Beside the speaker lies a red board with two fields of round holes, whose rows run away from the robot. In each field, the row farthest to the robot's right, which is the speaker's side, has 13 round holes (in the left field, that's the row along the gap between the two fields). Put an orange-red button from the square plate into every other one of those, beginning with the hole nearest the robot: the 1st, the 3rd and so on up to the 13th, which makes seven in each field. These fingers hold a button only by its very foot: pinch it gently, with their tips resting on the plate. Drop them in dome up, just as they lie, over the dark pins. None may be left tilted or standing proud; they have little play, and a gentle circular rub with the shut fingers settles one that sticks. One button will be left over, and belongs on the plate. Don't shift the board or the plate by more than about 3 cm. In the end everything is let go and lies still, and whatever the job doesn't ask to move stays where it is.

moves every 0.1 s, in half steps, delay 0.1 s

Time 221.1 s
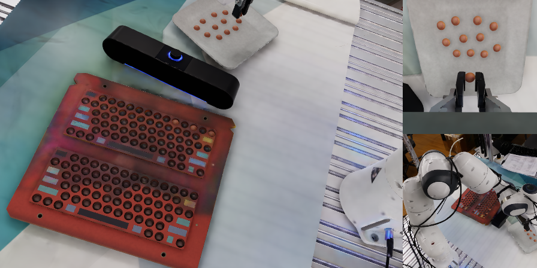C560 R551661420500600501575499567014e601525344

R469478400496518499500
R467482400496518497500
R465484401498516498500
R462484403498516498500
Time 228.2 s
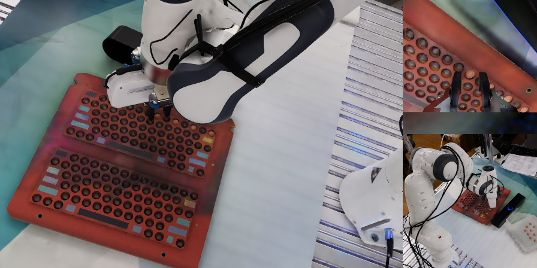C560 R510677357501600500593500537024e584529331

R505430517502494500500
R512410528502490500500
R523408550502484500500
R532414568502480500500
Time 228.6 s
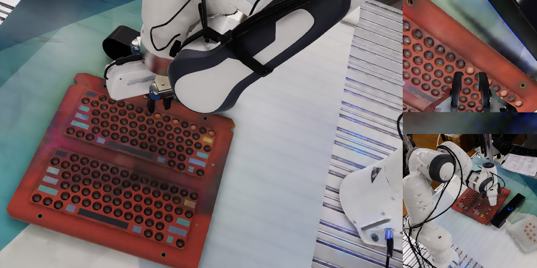C560 R510668360500600499592500540024e589526330

R540434581502476500500
R545452588502472498500
R547470590502470498500
R545482590502470498500
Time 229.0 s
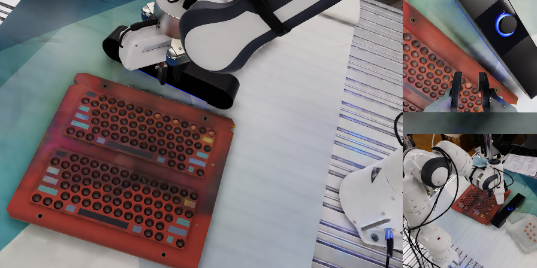C560 R515659372500600499587501550024e596523332

R542490592502470498500
R540494591502470498500
R536494593502470498500
R534494594502468500500
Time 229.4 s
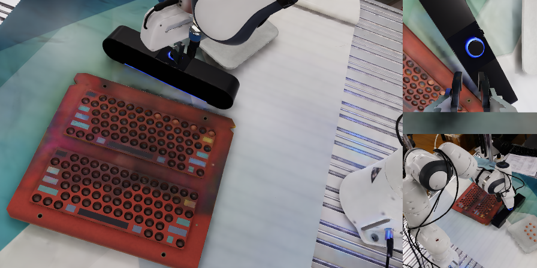C560 R522659385500600500579500562024e598523335

R529494598502468500500
R527496599500470498500
R525500601500470498500
R523502601500472498500
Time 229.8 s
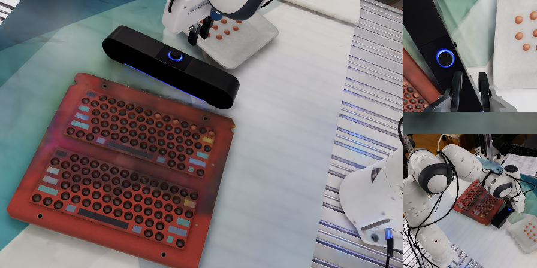C560 R529658399500600500569500573024e600523338

R521504602500472500500
R521506602498472500500
R521506602498472500500
R521506602498470500500
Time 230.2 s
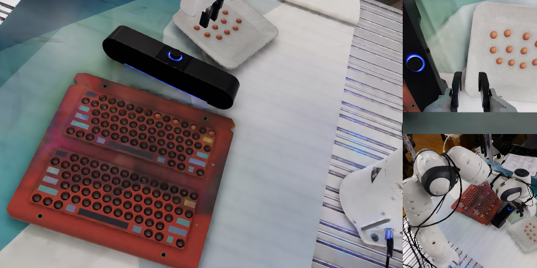C560 R535658412500600500558500581024e599525343

R521512602500472500500
R521518602500472500500
R519534598500474498500
R518548596500478498500
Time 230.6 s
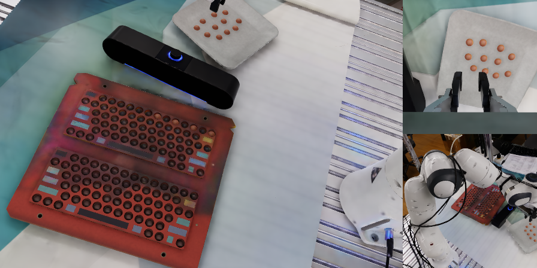C560 R540659426500600500546500589024e597528348

R511564583498484498500
R503572569500488500500
R496566554500492500500
R487562543502494502500
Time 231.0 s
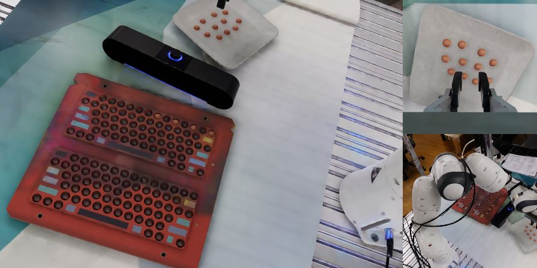C560 R545667434502600499541501591024e593533355

R483554534
R481548529503498505500
R484542526504498503500
R484536526506498503500
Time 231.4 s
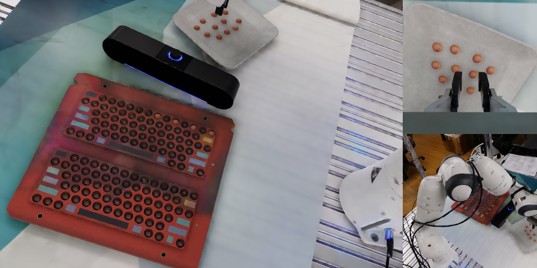C560 R544674436502600498540501592024e590537359

R484530526506498503500
R484522524505498505500
R486518522503498505500
R487516520
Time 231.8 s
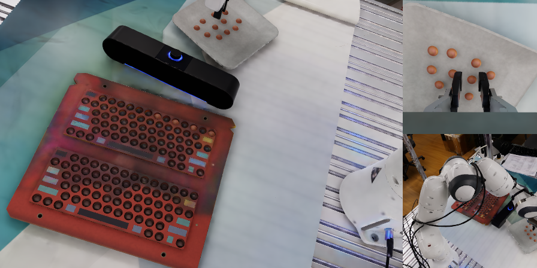C560 R544677436502600498540501592024e589538361

R484516524
R482518528
R480518527
R482516526
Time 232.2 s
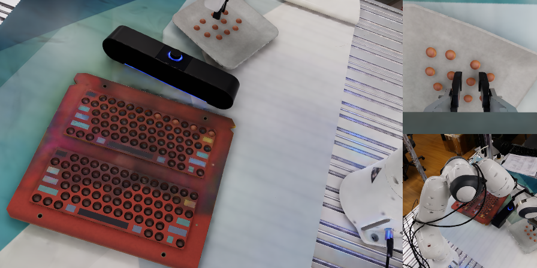C560 R544678437502600498540501592024e588539361

R484514522
R485510520
R487508520
R489508517
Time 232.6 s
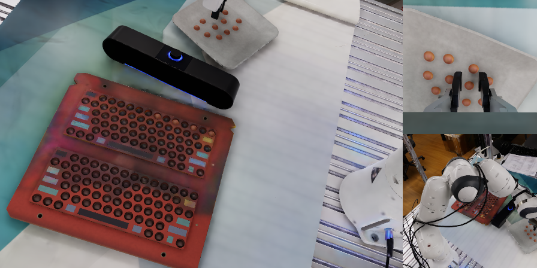C560 R543678438501600499540501592024e588540362

R492506511
R497504506
hold
hold
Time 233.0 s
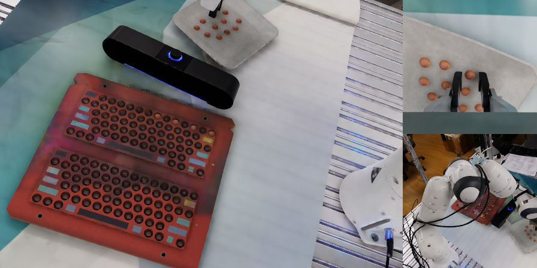C560 R542680440500600500539500592024e587542363

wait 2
R500502498
R501504496
R503508496
R503512496
R503514496
R505514497
R503510496
